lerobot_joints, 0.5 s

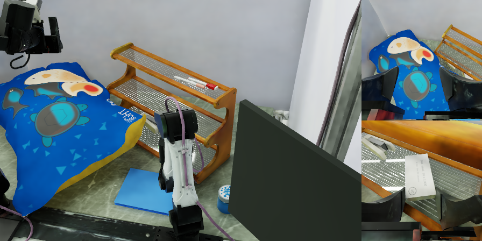R joints 27 110 14 83 25 5, 350 -202 45, 98 3 -20, 3 -100 0, 61. L joints -41 76 110 -59 -44 -21, 296 199 456, 95 10 -30, 13 -99 5, 87. Camera -710 -437 1030, 77 17 -61, 21 -98 0
{"right_j1.pos": 27.0, "right_j2.pos": 109.8, "right_j3.pos": 13.6, "right_j4.pos": 83.1, "right_j5.pos": 25.1, "right_j6.pos": 5.3, "right_grip.pos": 70, "left_j1.pos": -41.4, "left_j2.pos": 75.7, "left_j3.pos": 110.0, "left_j4.pos": -59.4, "left_j5.pos": -44.2, "left_j6.pos": -20.6, "left_grip.pos": 100}

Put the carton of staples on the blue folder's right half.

{"right_j1.pos": 29.6, "right_j2.pos": 104.6, "right_j3.pos": 11.0, "right_j4.pos": 84.2, "right_j5.pos": 27.9, "right_j6.pos": 4.0, "right_grip.pos": 55, "left_j1.pos": -41.4, "left_j2.pos": 75.7, "left_j3.pos": 110.0, "left_j4.pos": -59.4, "left_j5.pos": -44.2, "left_j6.pos": -20.6, "left_grip.pos": 100}
